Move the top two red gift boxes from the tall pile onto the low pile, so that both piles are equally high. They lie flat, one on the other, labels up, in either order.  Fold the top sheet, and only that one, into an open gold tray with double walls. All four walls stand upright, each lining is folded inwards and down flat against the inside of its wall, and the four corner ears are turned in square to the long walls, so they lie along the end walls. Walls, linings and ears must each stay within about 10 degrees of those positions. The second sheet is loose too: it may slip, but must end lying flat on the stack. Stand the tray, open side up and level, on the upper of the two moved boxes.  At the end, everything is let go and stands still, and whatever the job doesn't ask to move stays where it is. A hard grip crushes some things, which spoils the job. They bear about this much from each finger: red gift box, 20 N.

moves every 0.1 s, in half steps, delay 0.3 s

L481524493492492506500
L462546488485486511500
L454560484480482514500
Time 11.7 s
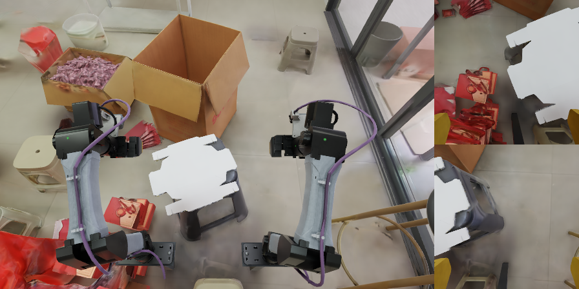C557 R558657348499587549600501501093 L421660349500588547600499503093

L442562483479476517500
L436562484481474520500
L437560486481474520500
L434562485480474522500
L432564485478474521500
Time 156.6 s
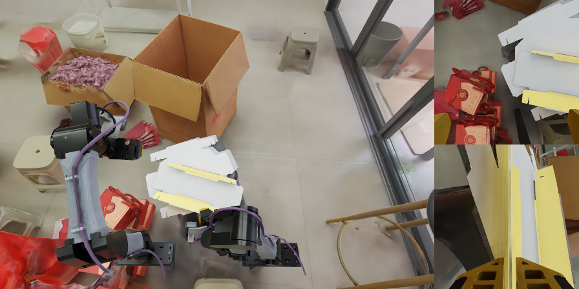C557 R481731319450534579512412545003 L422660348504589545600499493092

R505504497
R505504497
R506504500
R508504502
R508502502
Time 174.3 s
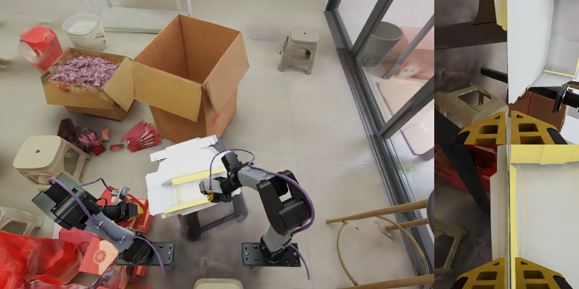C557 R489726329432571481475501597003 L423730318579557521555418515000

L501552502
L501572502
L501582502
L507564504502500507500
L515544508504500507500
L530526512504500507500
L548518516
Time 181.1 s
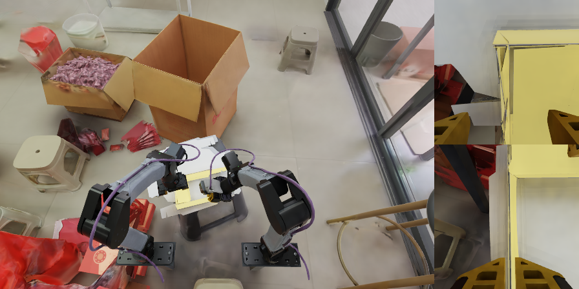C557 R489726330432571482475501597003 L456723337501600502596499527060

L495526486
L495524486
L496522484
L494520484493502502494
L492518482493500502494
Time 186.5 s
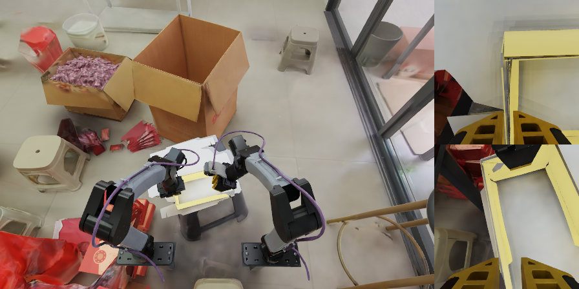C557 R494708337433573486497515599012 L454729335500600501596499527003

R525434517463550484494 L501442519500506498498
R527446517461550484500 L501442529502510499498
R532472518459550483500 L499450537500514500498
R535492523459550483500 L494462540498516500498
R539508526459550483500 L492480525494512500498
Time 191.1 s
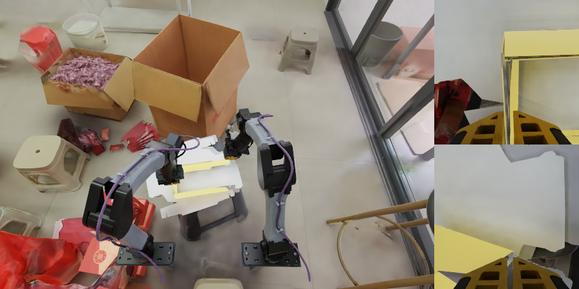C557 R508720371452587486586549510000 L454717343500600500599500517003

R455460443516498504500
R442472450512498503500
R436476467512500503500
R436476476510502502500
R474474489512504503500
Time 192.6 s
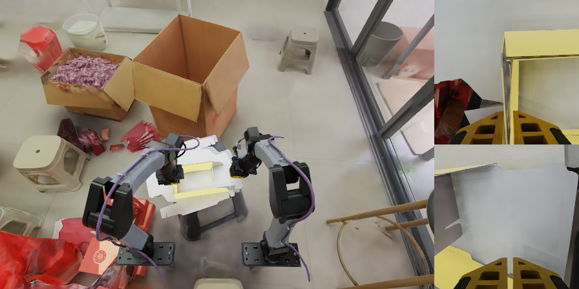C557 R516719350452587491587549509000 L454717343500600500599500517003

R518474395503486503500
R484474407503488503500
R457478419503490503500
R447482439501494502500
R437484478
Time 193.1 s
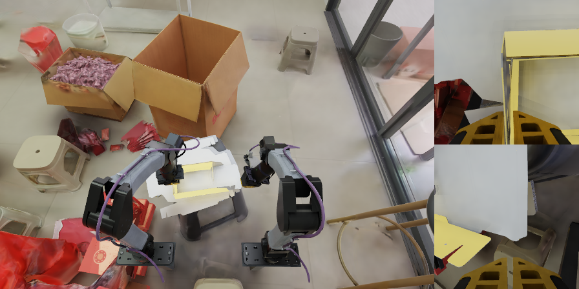C557 R525718339452587491586549510000 L454717343500600500599500517003

R437484519
R444484558505504503500
R453482587507504504500
R453480604509504504500
R446480598511502505500
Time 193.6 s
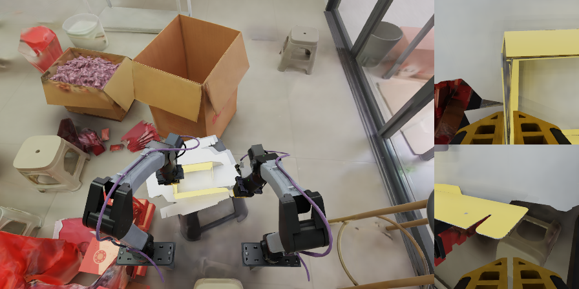C557 R516718330453587487586549514000 L454717343500600500599500517003

R432480574509500504500
R424480555509500504500
R422480538507500504500
R424480532507500504500
R467480531506502508500
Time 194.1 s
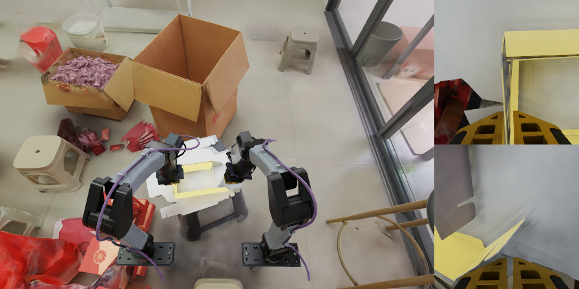C557 R507718345453587488587549512000 L454717343500600500598500517003

R507478531505502514500
R546476532505502522500
R566476531503500528500
R571476520500494531500
R543478503498488526500
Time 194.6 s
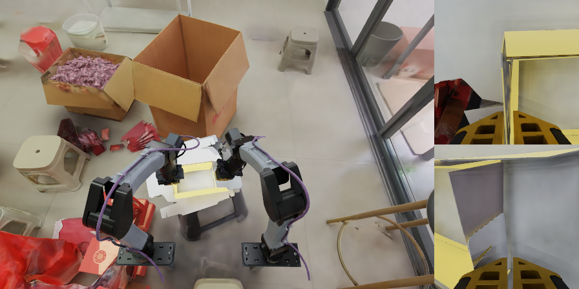C557 R503718350450586490586550511000 L454717343500600500598500517003

R538482497498486532500
R537482501500486539500
R540484504500486541500
R528480503502490533500
R515474500502488532500
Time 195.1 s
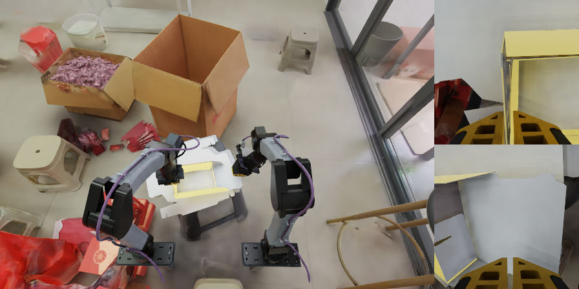C557 R516719353441580490580560507000 L454717343500600500598500517003

R509470498502488532500
R512474503500490531500
R514478501499494529500
R509474498500496525500
R503472497500496523500
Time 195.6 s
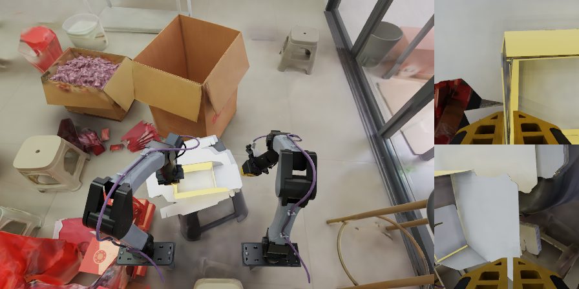C557 R525721355430570487570571508000 L454717343500600500598500517003

R500470500501496521500
R502472500501496521500
R504474501499498520500
R500474500499498520500
R494472499498498516500
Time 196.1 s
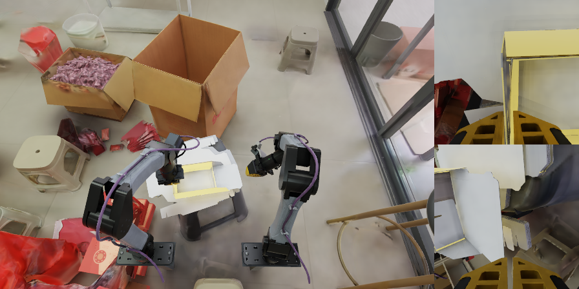C557 R529722355425565487564576509000 L454717343500600500598500517003

R490470499499498514500
R488468499499498512500
R487470501499500512500
R487470501499500512500
R488476499497500512500
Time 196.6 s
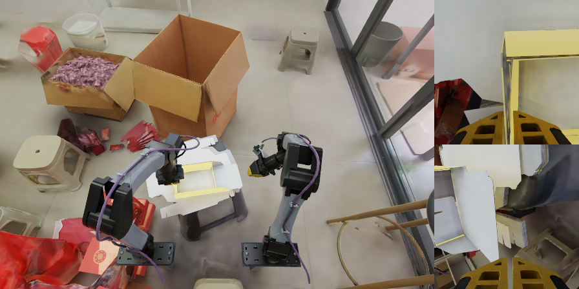C557 R531723355423562486561578510000 L454717343500600500599500517003

R491482496496500507500
R493490494497500505500
R497496495
hold
hold
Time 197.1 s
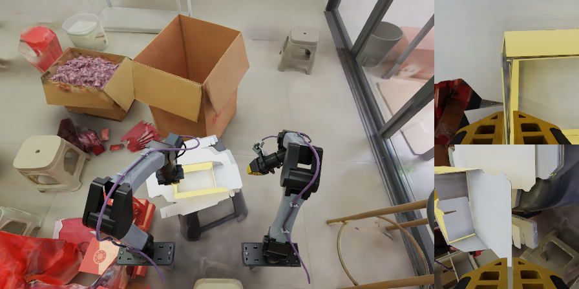C557 R530719356420558486557581510000 L454717343500600500599500517003

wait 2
R500528500
R498552500
R498572500
R498582500
R493562502505500497500
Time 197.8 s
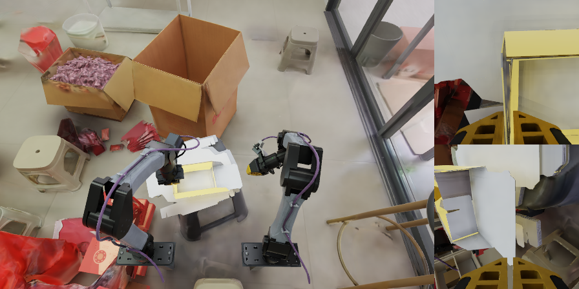C557 R530720355419557485556582508000 L454717343500600500599500517003

R488540505507500496500
R470520503507502496500
R453514498505502497500
R449508497
R455496505509504498500
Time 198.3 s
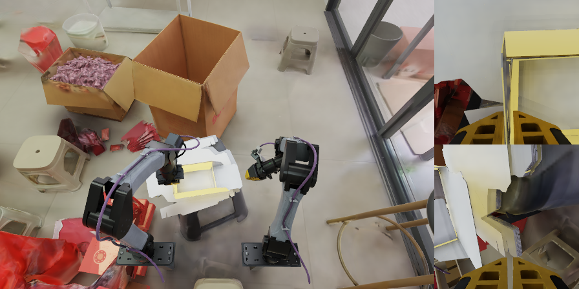C557 R529730355419556484556583507000 L454717343500600500599500517003

R476474515513506497500
R488452515513506499500
R488430514511504499500
R485418509509502496500
R478408505507502489500
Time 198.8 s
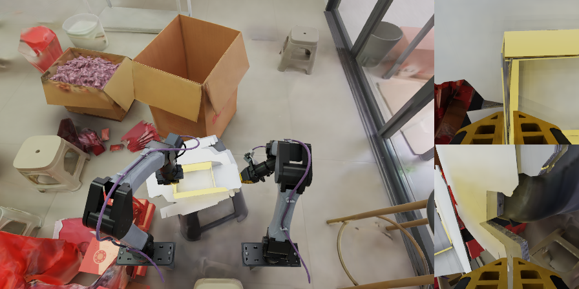C557 R522732352420557482557582506000 L454717343499600500599501517003

R470402503506502483500
R461408498506502477500
R458418494505502470500
R457432491505504464500
R458440494504506458500
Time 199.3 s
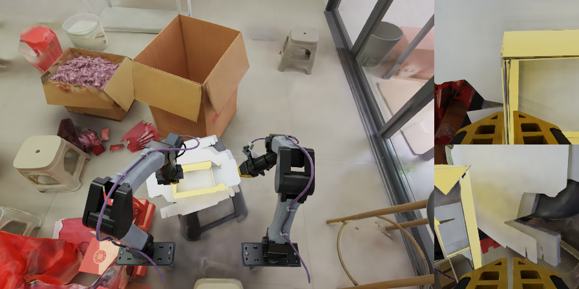C557 R519719354422561486560579510000 L454717343499600500599501517003

R455448497507508456500
R455452499509510455500
R452462500511510457500
R452466502513512458500
R453476507512514468500
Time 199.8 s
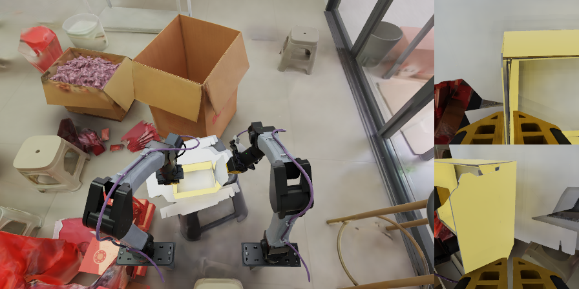C557 R507707351435574484573567514000 L454717343500600500599500517003

R456484510512514478500
R460494513514514487500
R458500520517514492500
R454512526519512497500
R452522527519510499500
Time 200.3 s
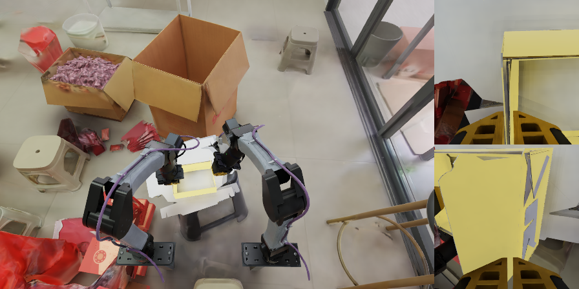C557 R495705346450585481584552514000 L454717343500600500599500517003

R459530525518510501500
R465534526516508500500
R481524528515508498514
R490512531516508496506
R508488533518506484512
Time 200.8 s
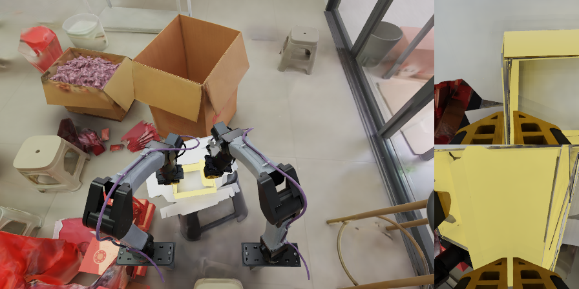C557 R488708344451586483585551513000 L454717343500600500599500517003

R520470534519506474506
R526466535522504462522
R528476528521504456516
R529496518516506461509
R532506514513506456516
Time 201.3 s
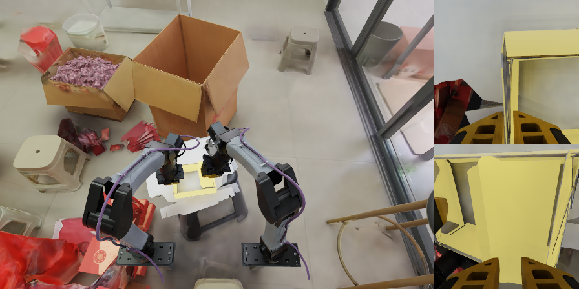C557 R488704347457590488588544515021 L454717343500600500599500517003

R534506521517508451516
R525500525517506459508
R527498523519506455516
R533498525520508452515
R529498526520508460508
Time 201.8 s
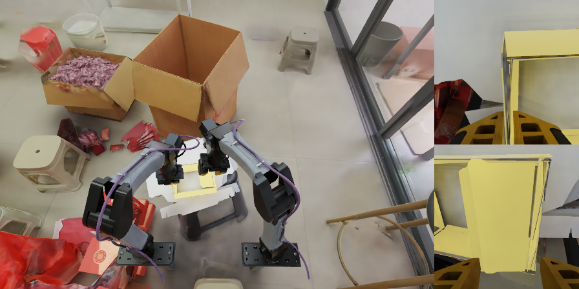C557 R491704347479597490596522519044 L454717343500600500599500517003

R523498524518508471500
R521496522515508481500
R515494524516508487500
R508494525515506491500
R506494524514506493500
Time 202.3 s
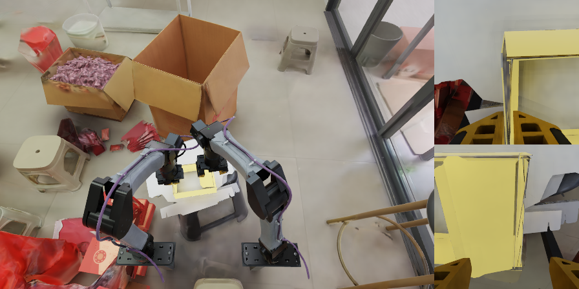C557 R493705347496600492598506519059 L454717343500600500599500517003

R505496522514504495500
R502498517511504497500
R499498512509502498500
R496498509506500501500
R494498507
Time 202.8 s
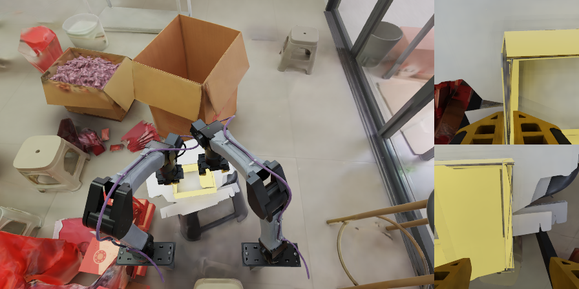C557 R495704348500600496599501517059 L454717343500600500599500517003

R494498507
R495498503
hold
hold
hold
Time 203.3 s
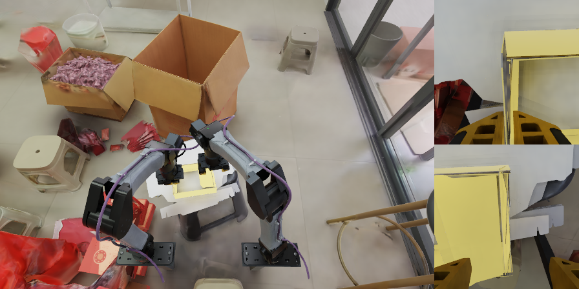C557 R495704350501600498599499516059 L454717343500600500599500517003

hold
R500516500
R500534498
R500550498
R504558493
R501546496
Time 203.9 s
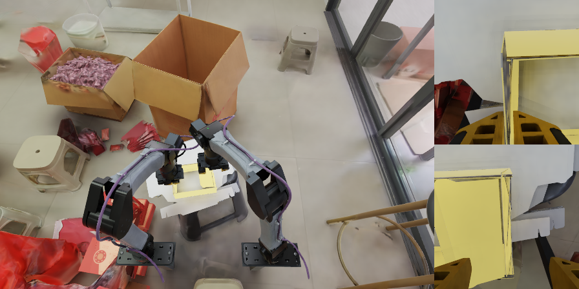C557 R495705351500600500599500516059 L454717343500600500599500517003

R500540498
R501538496
R503538495
R503538495
R504536493
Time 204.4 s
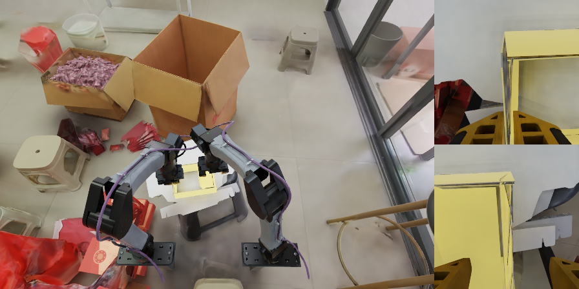C557 R495711350500600500599500516059 L454717343500600500599500517003

R504532493
R506532491495500497500
R507530489495500497500
R507530489493500496494
R507526489493500496494
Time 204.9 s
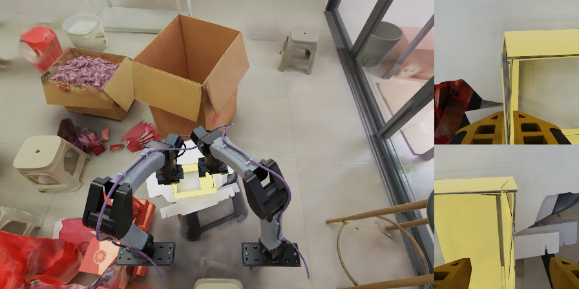C557 R494714351499600501599501516059 L454717343500600500599500517003

R509524488493500496483
R511524488493500494486
R512524486493500494479
R514522487493500494486
R513516489493500494479
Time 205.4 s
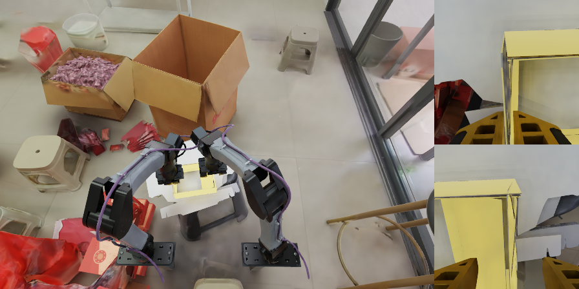C557 R494715351498600502599502516041 L454717343500600500599500517003

R510508492495500497486
R509502496497500497479
R507500496498500500486
R505498495
R503498495
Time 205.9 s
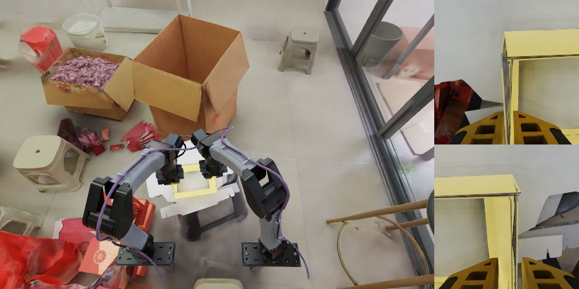C557 R495718350500600500599500517004 L454717343499600500599501517003

R503498495
R503498497
R503498497
R503496497
R503496497
R502496499
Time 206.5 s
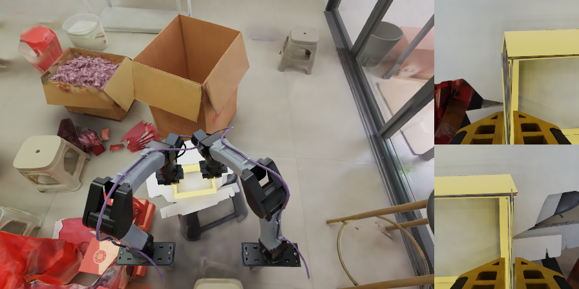C557 R495718350500600499599500517003 L454717343500600500599500517003

R502496499
R502496499
R502496499
R502496499
R502496499
R502496499
R502496499
R502496499
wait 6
R498500500500500500514
R498500500500500500510
R498500501500500500507
R492498508
R491498512505500503500
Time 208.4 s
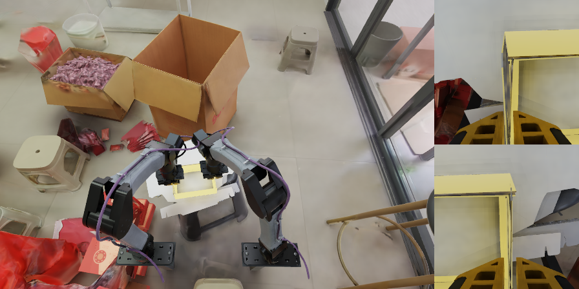C557 R496718349501600498599500517009 L454717343500600500599500517003

R490498514505500503500
R491488512505500503511
R491478512505500503511
R495448513507500504506
R501420513507500504500
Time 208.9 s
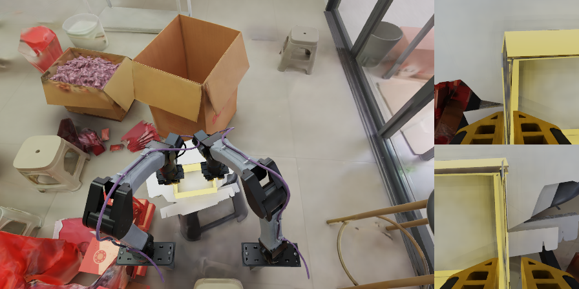C557 R497718348502600496599499517015 L455717343500600500599500517003

R506412510508500502500
R536422503508502500500 L484500500500504500498
R565440498509504498500 L469500500500506500498
R582454496509506496500 L461500500500508500498
R590464496512506495500 L445500498500516500498
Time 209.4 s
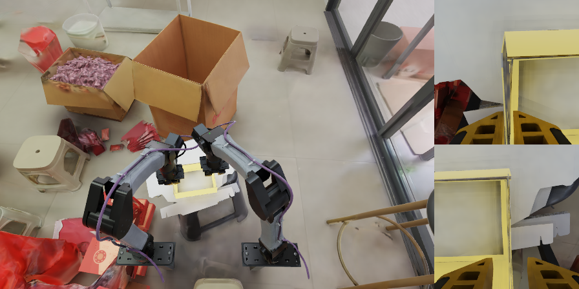C557 R496709350499600500599501516023 L454717343500600500599500517003

R588470495512502495500 L429500495500522500498
R589474498514502495500 L415500493500526500498
R564484500510500494500 L440496491500524500498
R562484501512498495500 L444494492502526500498
R565482504512498495500 L438496493502528500498
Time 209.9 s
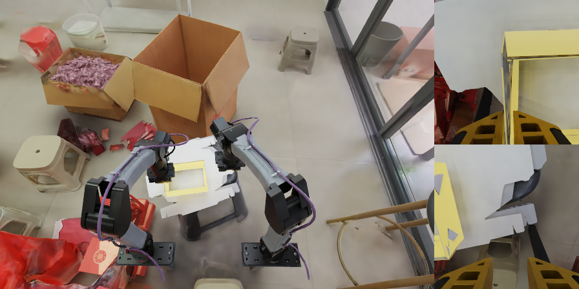C557 R511699349497600508600502509023 L444718345500600500599500515003

R578478503514500495500 L419496492502528500498
R562480507514500495500 L436496492502524500498
R561480505514498495505 L440496493500528500498
R565482506514498495505 L437496496502530500498
R579478505516502496500 L419496500502530500498
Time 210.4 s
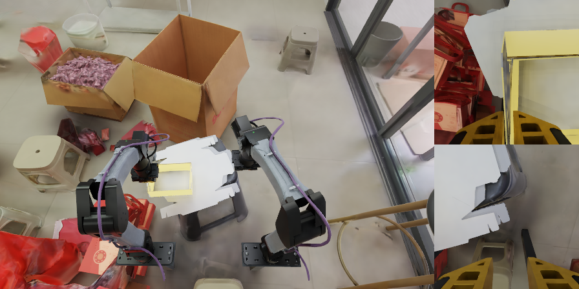C557 R525694349497599515600502504023 L429718345500600500600500507003

R560482507513500497500 L439496503502526500498
R556480508513498497500 L440496508500528500498
R560480509513496497500 L434498508500530500498
R572478508513498499500 L418500508500530500498
R554482507513498499500 L437500503498524500498
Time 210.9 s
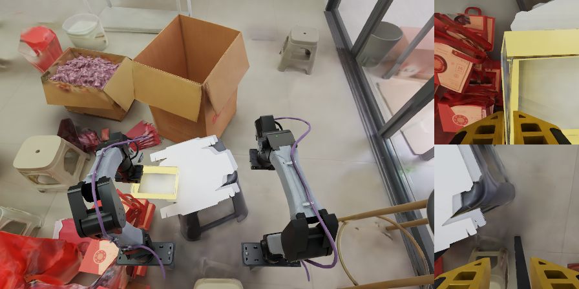C557 R539688348499597523600501499027 L415717345500600501600500496003

R521490507508492500500 L439500503498526500498
R498498510506490501500 L435500504498528500498
R491502510503490503500 L418500504498530500498
R491502510503492503500 L438500499496524499498
R491502512503494503500 L443504498496526499498
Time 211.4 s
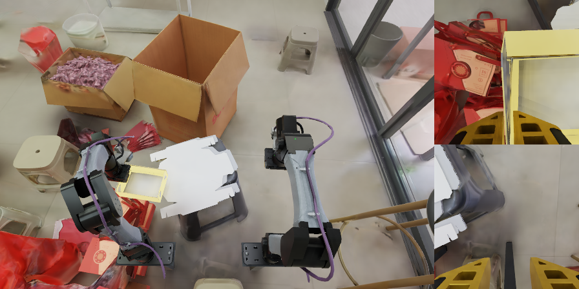C557 R551685348502596528600499496027 L399717347499600501599501483003

R491502512504494501500 L441506496495528497498
R493502511 L422508497495528497498
R497500512 L444506494495522497498
R497498512 L450518494495524497498
R497498512 L452530494495524497498
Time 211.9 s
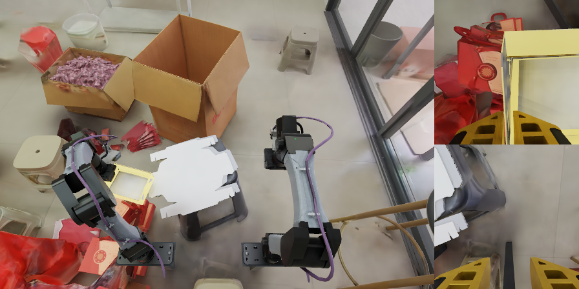C557 R550685348501596528600499498027 L383718348498600502596502473003

R498498508 L437540496495526497498
R499500506 L429552496495522497498
L427556502498524500498
L430558509500524500498
L451542508502520500498
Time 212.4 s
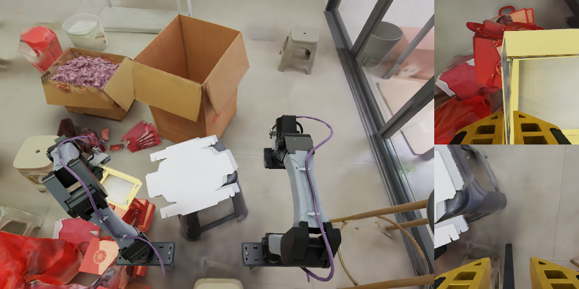C557 R550685349501596530600500499027 L372722347500600500593500464003

L457550508501518502498
L461560507501516502498
L461572509502514500498
L463586507500512500498
L467588506501510502498
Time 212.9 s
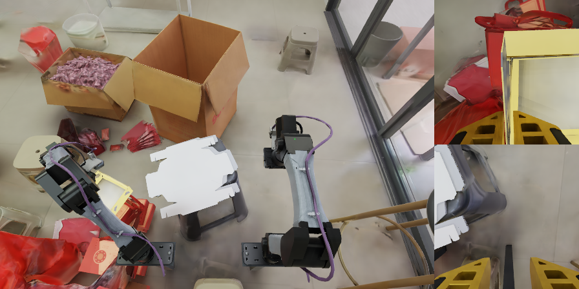C557 R550685349501595530600500499027 L361733347500600500589500455003

L471586509503510503498
L473588508503510503498
L479588503501508502498
L481582501502508500498
L487562501500506500498
